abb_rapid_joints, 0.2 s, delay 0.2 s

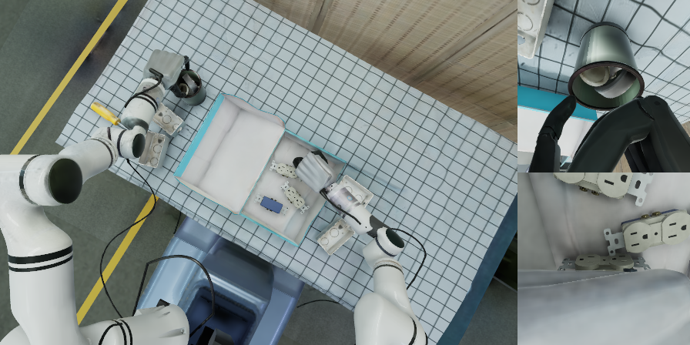R joints 75 -103 -22 -34 -95 57 -5, 485 -52 39, 12 0 -99, 13 99 1, 66, tips -23 84 129, -37 137 142, -31 78 85, -43 79 67, -60 77 59. L joints -71 -69 23 -75 9 36 9, 528 386 112, 14 -40 -91, 94 34 0, 66, tips 13 85 130, 29 138 147, 30 81 88, 41 81 70, 55 84 57. Camera 346 61 905, 6 3 -100, 45 -90 0
T_ROB_R: MoveAbsJ [74.8,-103.0,-22.4,-33.7,-95.0,57.0,-5.3], vmax, fine, tool0;
T_ROB_R: g_MoveTo 65.9;
T_ROB_R: Set_thumb [-23.1,83.6,128.7];
T_ROB_R: Set_index [-36.8,136.8,142.0];
T_ROB_R: Set_middle [-31.3,77.9,84.8];
T_ROB_R: Set_ring [-43.2,79.2,67.0];
T_ROB_R: Set_little [-60.4,77.1,59.3];
T_ROB_L: MoveAbsJ [-70.6,-69.2,22.9,-74.7,8.6,35.5,9.0], vmax, fine, tool0;
T_ROB_L: g_MoveTo 66.0;
T_ROB_L: Set_thumb [13.0,84.6,129.9];
T_ROB_L: Set_index [28.7,138.3,147.4];
T_ROB_L: Set_middle [30.2,80.8,87.8];
T_ROB_L: Set_ring [40.9,80.8,69.8];
T_ROB_L: Set_little [54.9,83.7,56.7];

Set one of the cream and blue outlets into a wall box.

T_ROB_R: MoveAbsJ [83.0,-83.0,-19.3,-60.5,-92.4,54.7,-11.1], vmax, fine, tool0;
T_ROB_R: g_MoveTo 19.7;
T_ROB_R: Set_index [-36.8,136.6,141.9];
T_ROB_L: MoveAbsJ [-70.2,-54.1,19.6,-93.3,25.3,40.9,7.3], vmax, fine, tool0;
T_ROB_L: g_MoveTo 56.8;
T_ROB_L: Set_thumb [12.8,85.3,129.2];
T_ROB_L: Set_index [28.9,137.2,147.4];
